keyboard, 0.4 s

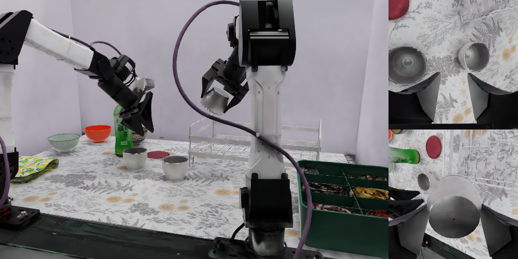R 65 143 986, -28 72 63, 81 53 -24, 77. L -147 235 999, 62 71 33, 74 -39 -55, 43. Camera 374, 0 23 97, 100 0 0

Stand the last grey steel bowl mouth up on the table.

R> a34 r11 s26 i3 j14 x41 L> d7 r16 s5 k3 e1 l13
